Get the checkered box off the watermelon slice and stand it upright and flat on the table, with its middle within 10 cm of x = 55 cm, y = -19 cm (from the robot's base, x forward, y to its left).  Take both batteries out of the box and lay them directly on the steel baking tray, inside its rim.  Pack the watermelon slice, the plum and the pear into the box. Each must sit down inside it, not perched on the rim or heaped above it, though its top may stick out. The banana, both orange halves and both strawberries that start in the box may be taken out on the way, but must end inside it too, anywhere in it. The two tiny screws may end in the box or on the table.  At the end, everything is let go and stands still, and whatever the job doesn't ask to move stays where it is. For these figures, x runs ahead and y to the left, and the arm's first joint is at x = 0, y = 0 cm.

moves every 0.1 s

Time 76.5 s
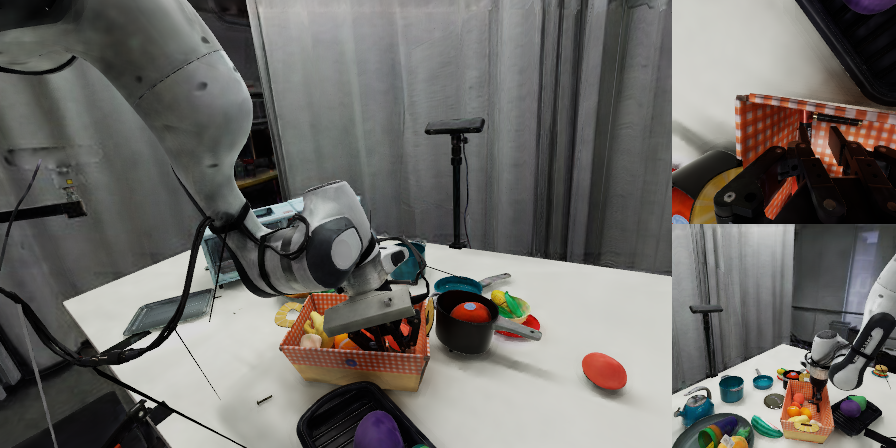C519 R513610365524597495404524517027e434465324

R511517505
R511516505
R510515505
R510513505
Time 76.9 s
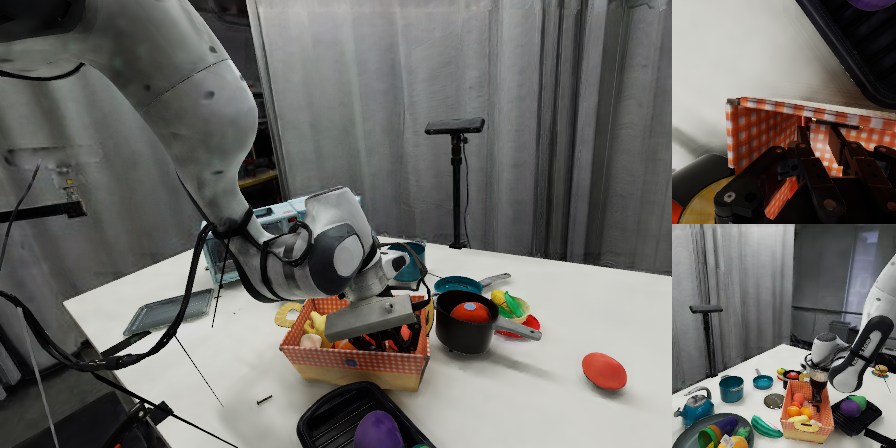C519 R513613365523597495404524517027e435466324

R510511505500500497500
R510511505
R510511505
R510511505
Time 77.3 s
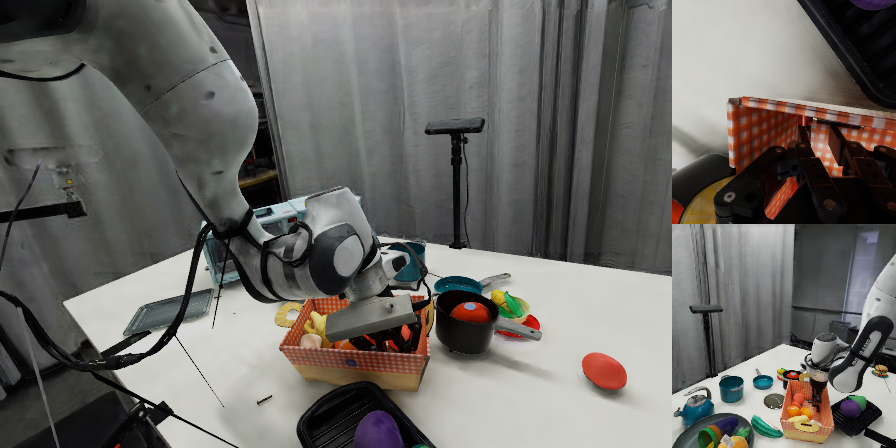C519 R513613365524597495404524517027e435466325

R509511505
R508511505
R504510504
R502509503
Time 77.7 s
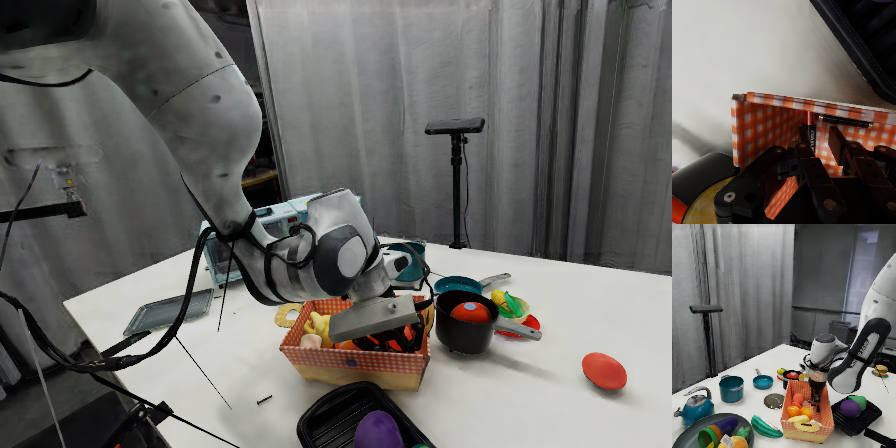C519 R515614366525597495405526517027e436467326

R503508502
R502505501
R502504501
R502504501
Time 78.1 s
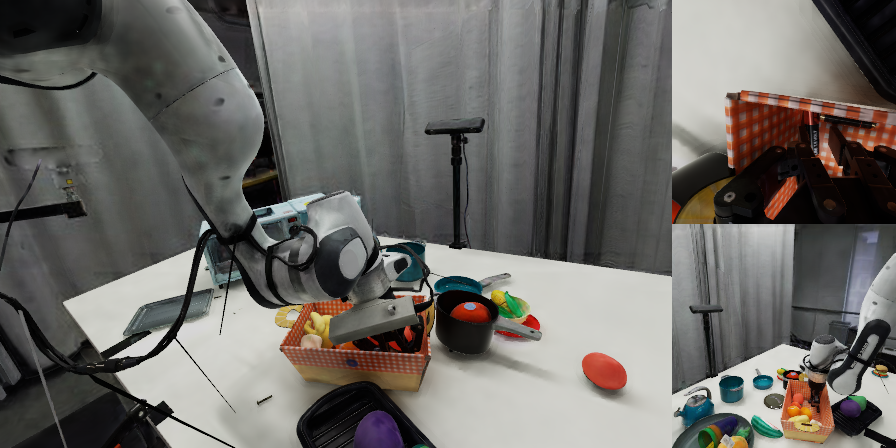C519 R515614366525597495405526517027e436468326

R502503501501501500473
R501502501501501500473
R501502501501501500476
R501502500501501500486
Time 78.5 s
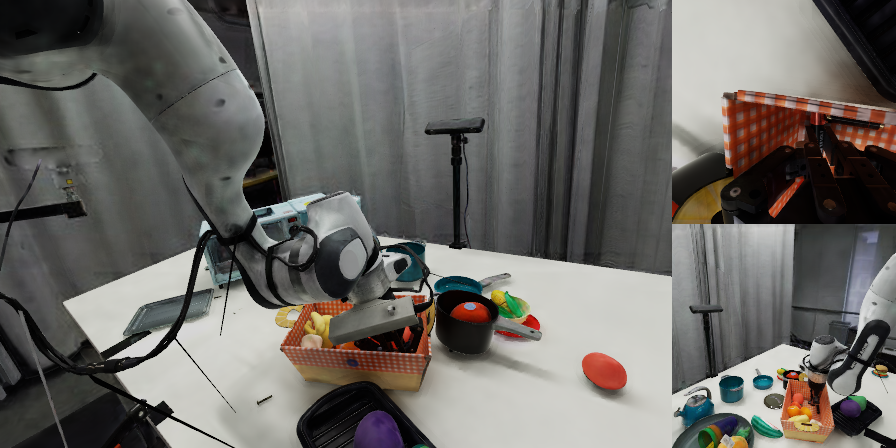C519 R515615366525597495405526517014e436468326

R501501500501500500486
R501501500501500500486
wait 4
R500490500
R499479500
R498464500
R496450499
R494428497
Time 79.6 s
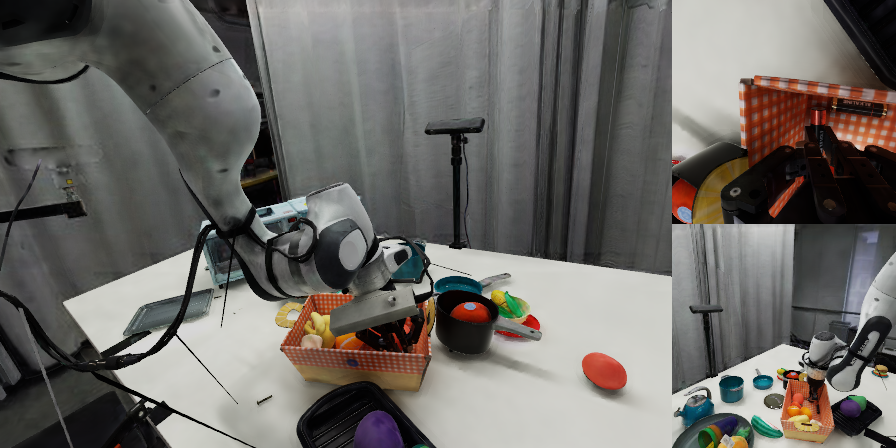C519 R516611368527596497405527517014e435466325

R489413493
R472407496499501505490
R456408500498503508490
R430434512498505514490
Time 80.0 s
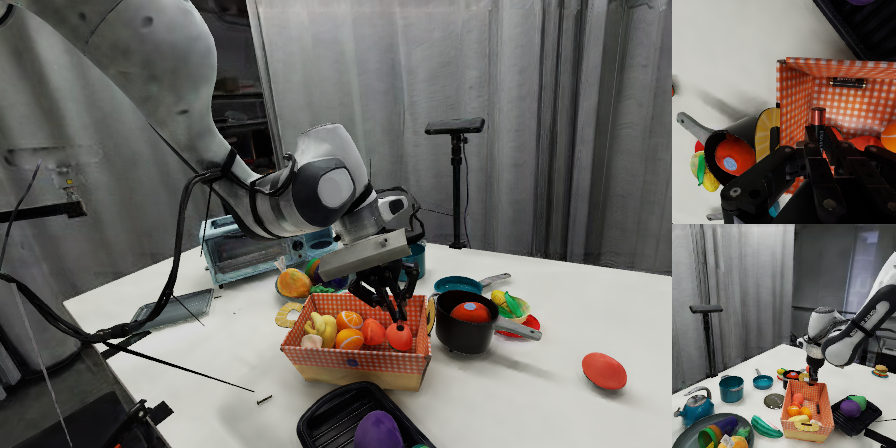C519 R514587371524597496405524521014e424455318

R410460521499507519490
R399483528500509522490
R397494530500510523490
R398497531500511523490
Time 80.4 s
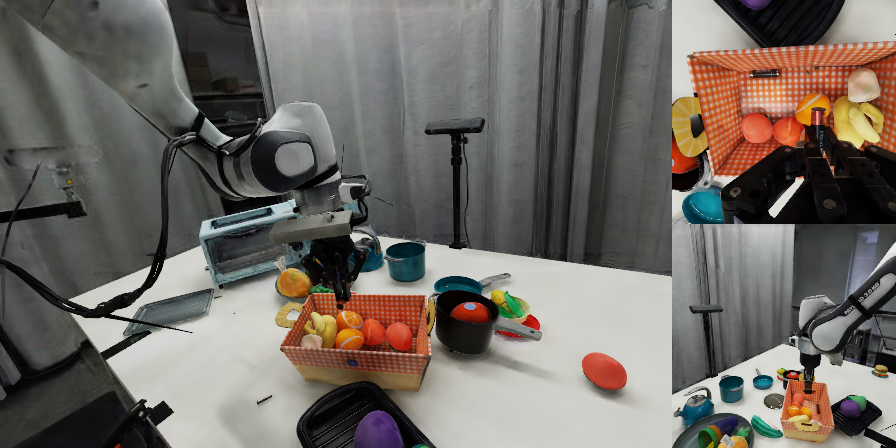C519 R488582382503600495405505530014e415450318

R400496532500512523490
R401495532500512523490
R402494533500513523490
R403494533500513523490
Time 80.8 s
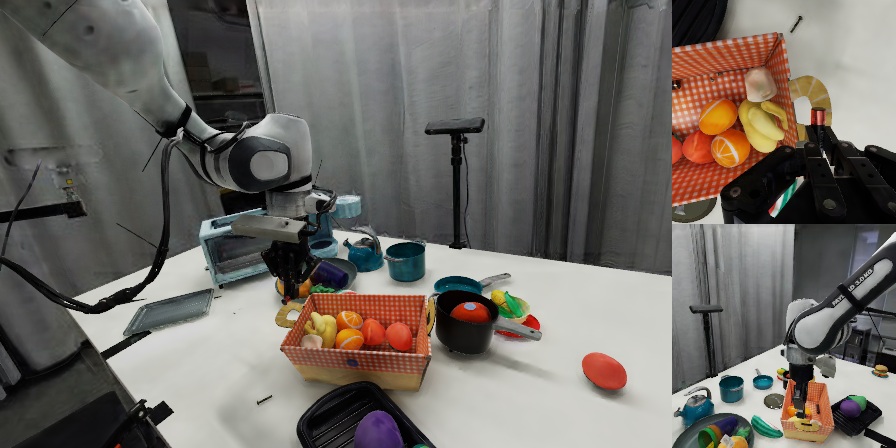C519 R464584393483598496410486540014e412450321

R403495534500513523490
R404497536500513524490
R404498537500512524490
R405500538500511522490
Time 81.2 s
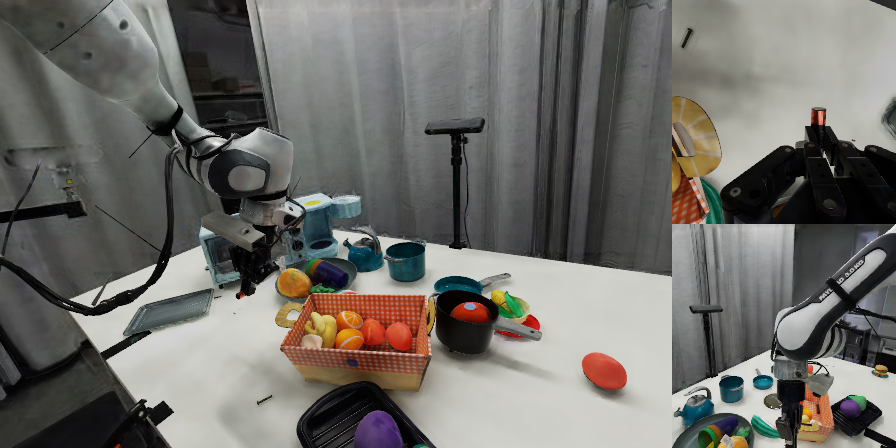C519 R433585407459591500422465552014e412451325

R406501539500511521490
R409504540499509517490
R413507542500507514490
R418512545501505509490
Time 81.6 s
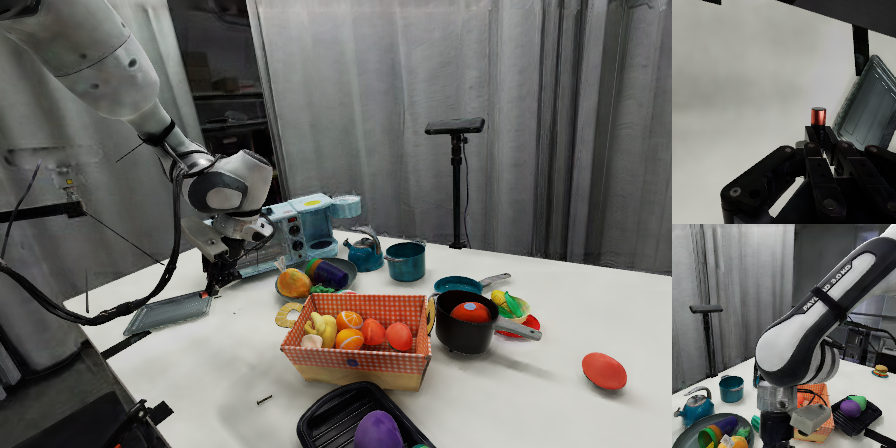C519 R407588418445584503433454558014e413454331

R420514547501504506490
R422517547501503504490
R423518547501502504490
R429520543501502503490
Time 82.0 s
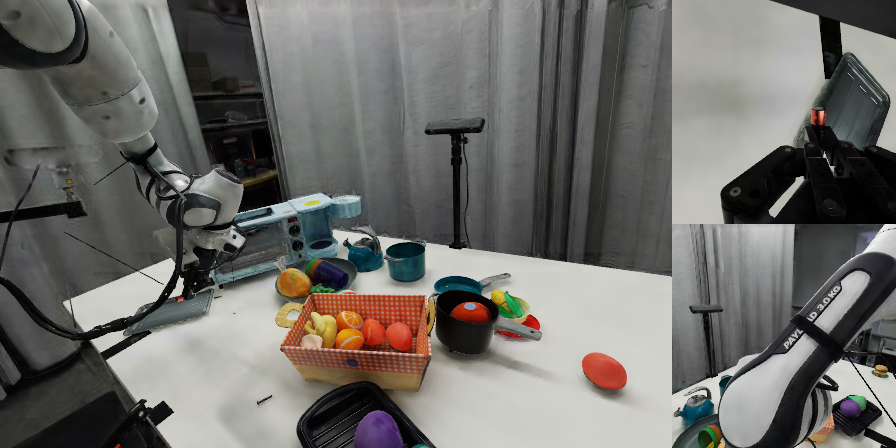C519 R384595431444583504435453559014e412461341

R435521540501502503490
R444522534501501503490
R450522530
R464522523
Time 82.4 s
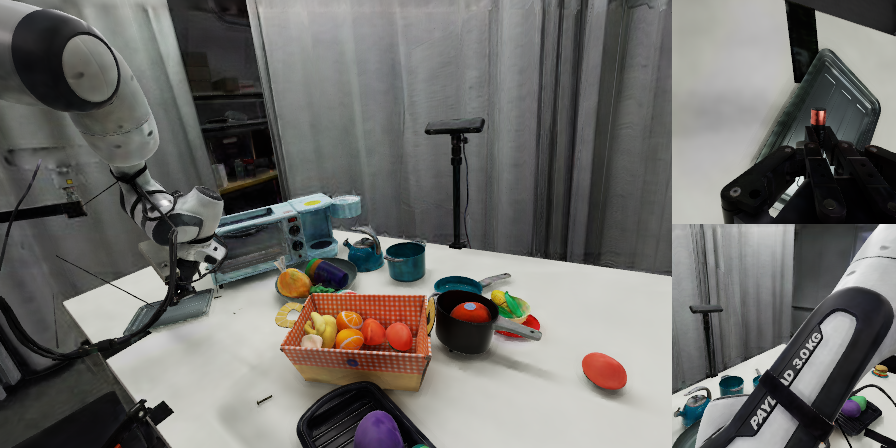C519 R368603440443582505436451560014e411468351

R476522517
R488521511
R496520507
R499512505
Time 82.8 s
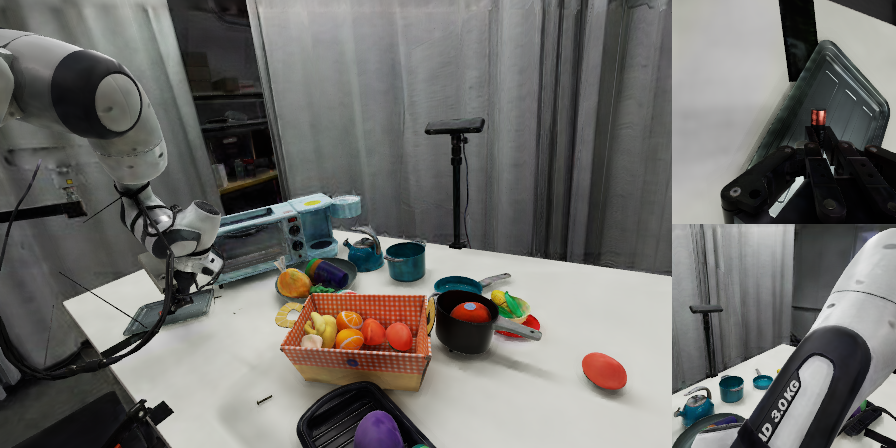C519 R361612443441581505437451560014e412476357

R500503504
R500496503
R500493503
R500492502
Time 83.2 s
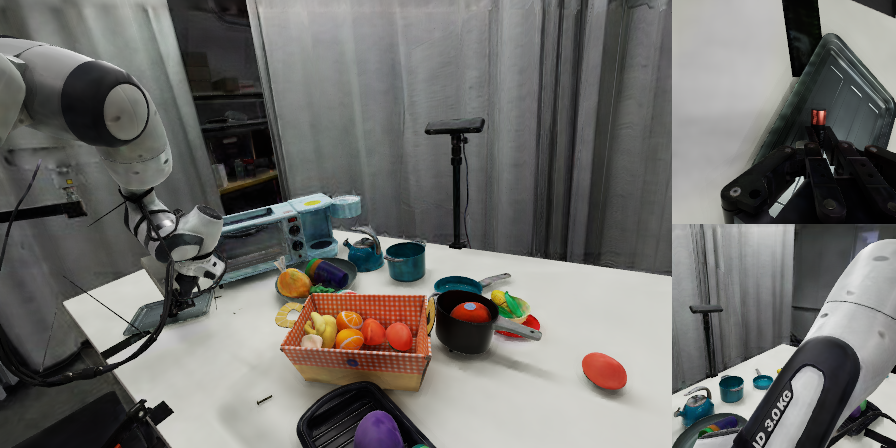C519 R362614444441581506438450561014e413478359

R499492501
R499493499
R500493498
R501494497
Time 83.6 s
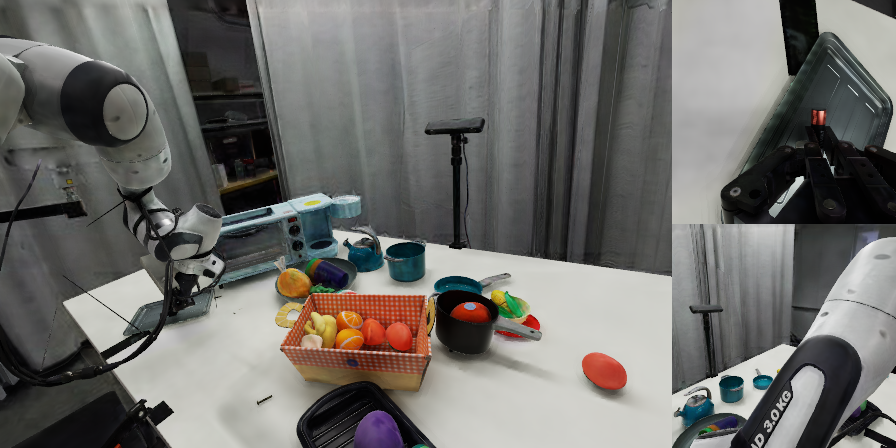C519 R361613445441581506437450560014e412478359

R501495497
R501496496
R500498495
R500499494
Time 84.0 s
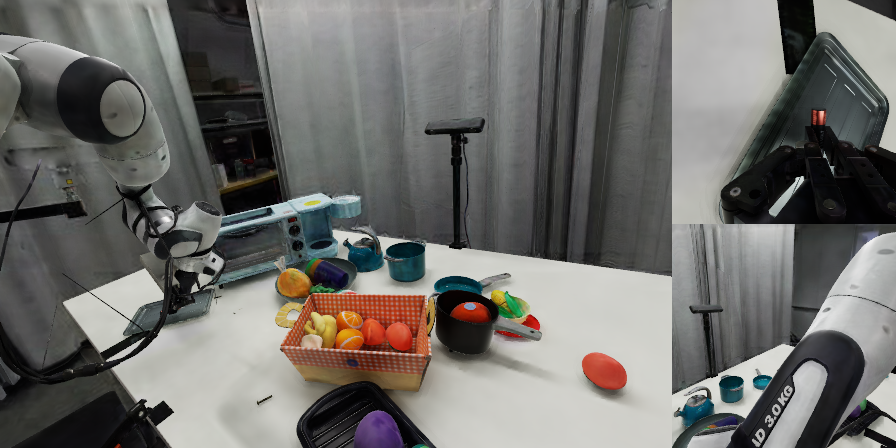C519 R361612445442581506437450559014e412477358

R500500495
R501500496
R501500498
hold
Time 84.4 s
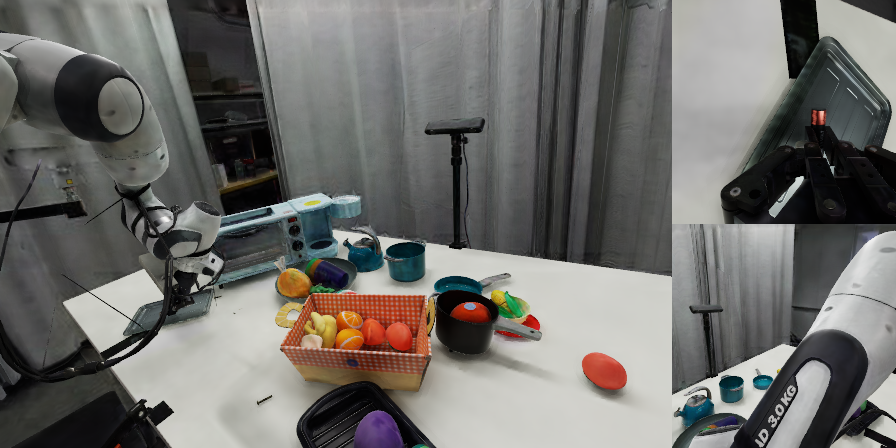C519 R361612444442581505436451559014e412477358

hold
hold
hold
R500500501500501500514
R500499501500501500512
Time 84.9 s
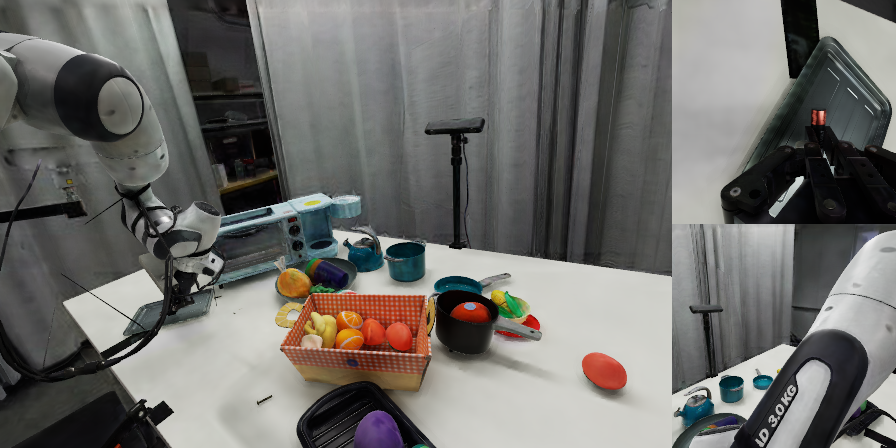C519 R361612444442581505436451559014e412477358

R500499501500501500512
R500499501500501500511
R508489499
R515480498
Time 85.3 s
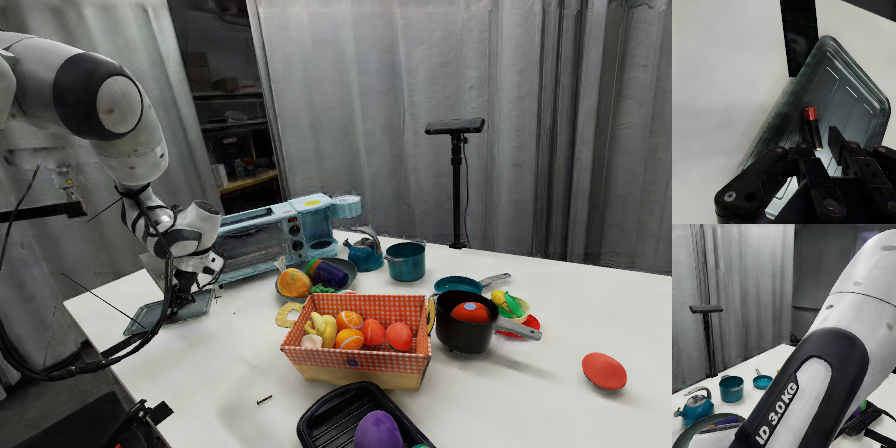C519 R362611444442581505437451560026e412476358

R527469490
R535461482
R547455469
R555452460
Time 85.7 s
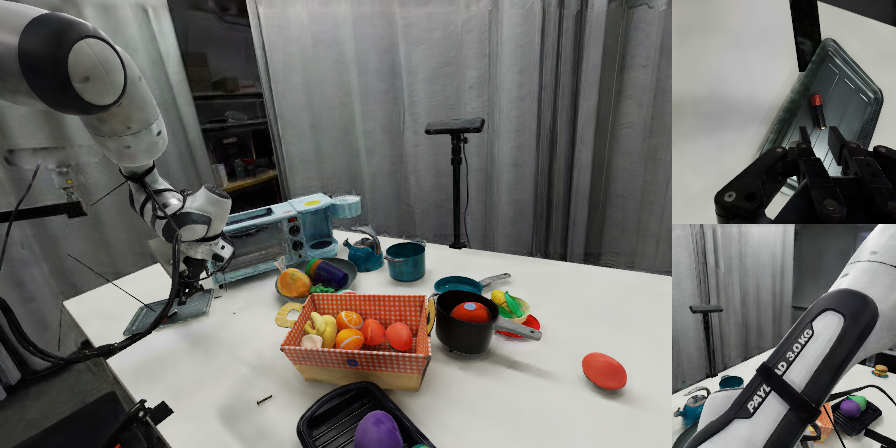C519 R372603441442582505437452561026e413469351

R564456452
R569460449
R571466448502498500500
R571469450503497500500
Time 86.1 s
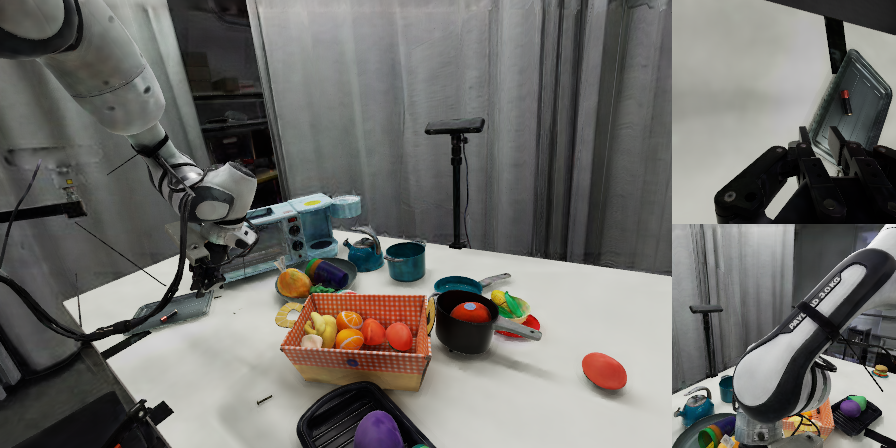C519 R398590425443582504437453562026e415458335

R572474452503495497540
R574479453503493494540
R577485453503490490537
R579489454502488487528
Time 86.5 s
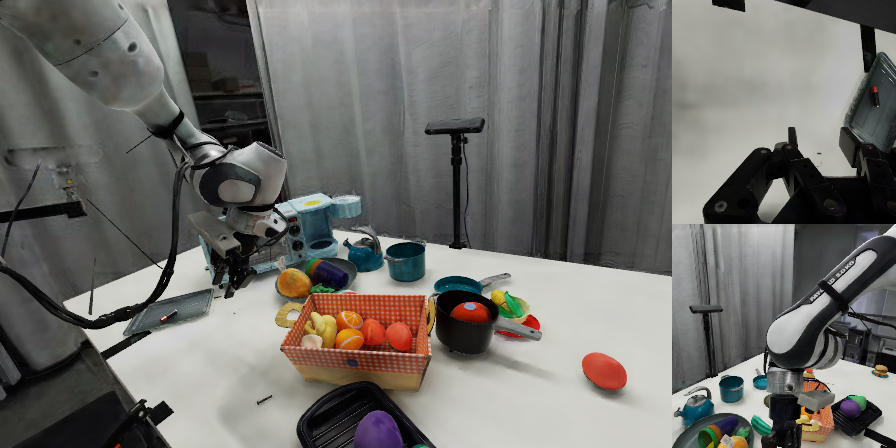C519 R419585412446584503434456560048e414452326

R581493455502486485518
R581495456502485484508
R582495457502484484500
R583496458502484484500
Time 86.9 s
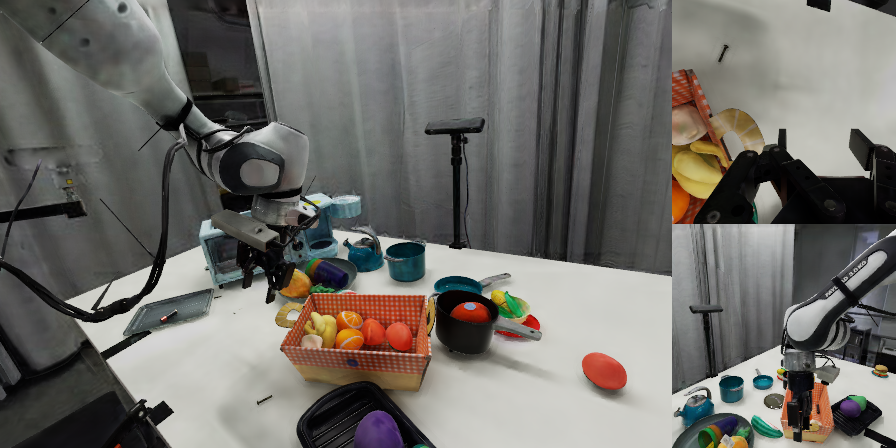C519 R448583394463593497420470552065e413450320

R585496460503484483500
R587496462503484483500
R588497464503484483500
R589498465503484483500
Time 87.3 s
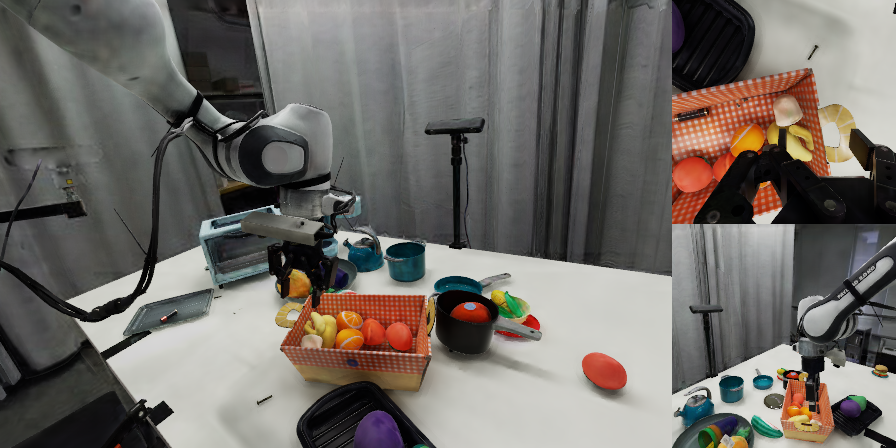C519 R473581379480598493410484542065e414449316

R588500467503484483500
R587502468503484484500
R574520475502487488500
R562538481502489492500
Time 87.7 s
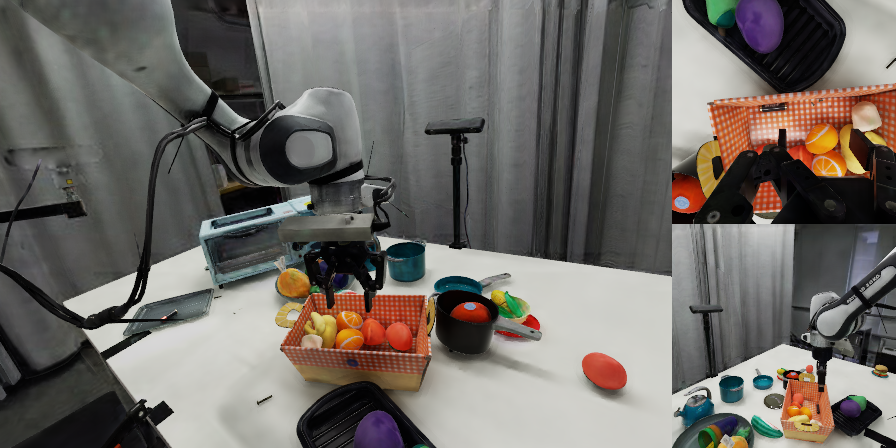C519 R496580366496600492406499533065e417450313

R544554493502492496500
R532564501502493499500
R522560507503494500500
R518553510503494500500
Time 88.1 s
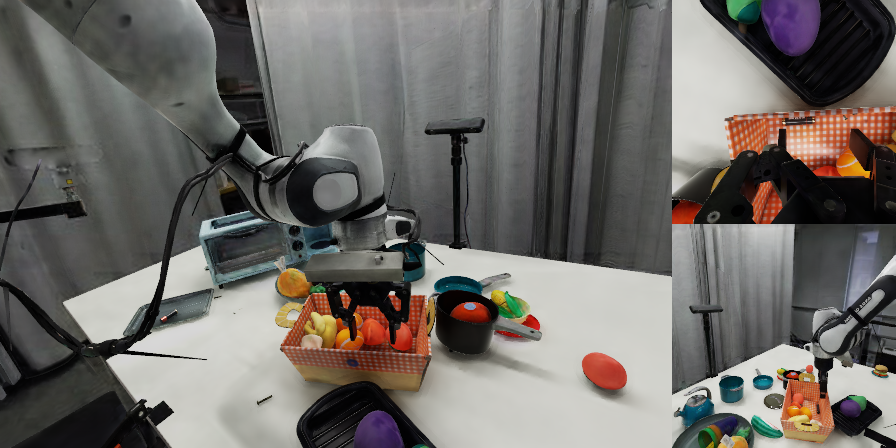C519 R502594361497600492405500531065e427455314

R515536511502495499500
R514522512502495499500
R512513512502496499500
R511509512502496499500
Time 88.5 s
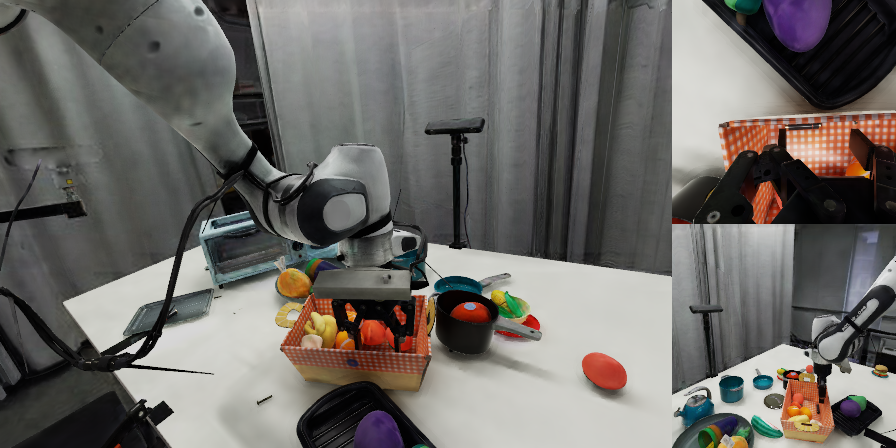C519 R504600361497600492405500530065e431459315

R510509511502496499500
R509509511502496499500
R507509510502496499500
R505508508501497500500
